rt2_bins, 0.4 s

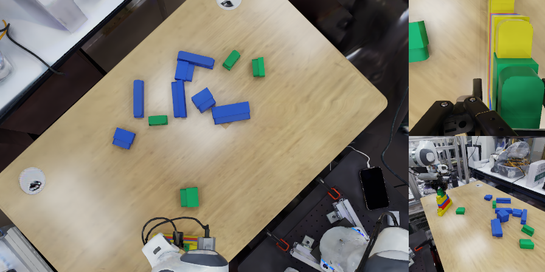R 391 353 156, -1 -1 -100, -66 75 0, 56. Camera 520 119 1339, 5 -5 -100, -71 -70 0

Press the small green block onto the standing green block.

0 138 122 178 128 128 128 95
